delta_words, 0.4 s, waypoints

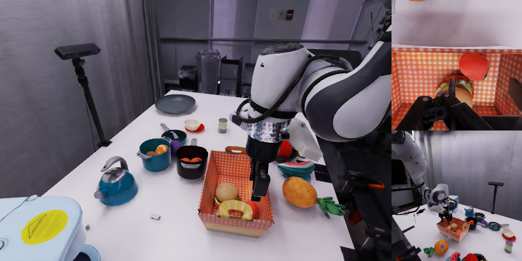R 154 404 387, 0 100 0, -17 0 -99, 68. Camera 525, 0 51 86, 100 0 0

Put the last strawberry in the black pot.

R left 2 down 89 away 1 tipaway 0 close 1
